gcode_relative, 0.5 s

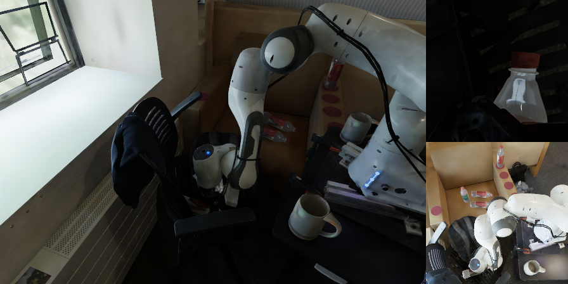R 411 209 -286, -16 -4 -99, -38 92 2, 72. Camera 119 683 588, 43 -63 -65, -82 -57 1

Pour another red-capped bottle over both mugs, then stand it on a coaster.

G91 G1 X10.1 Y4.5 Z0.0 A0.1 B0.5 C-0.3 S71.9
